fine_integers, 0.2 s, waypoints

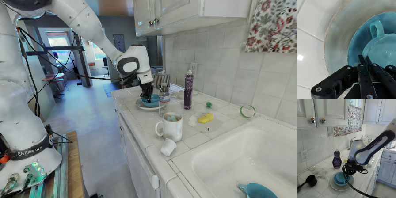R 590 41 56, 21 11 -97, 86 45 24, 4. Camera 217 -602 377, 46 80 -38, 85 -52 -7
59010,4143,5636,15609,25654,3118,438

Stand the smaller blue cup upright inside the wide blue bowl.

59322,4427,5221,15569,25691,3110,3
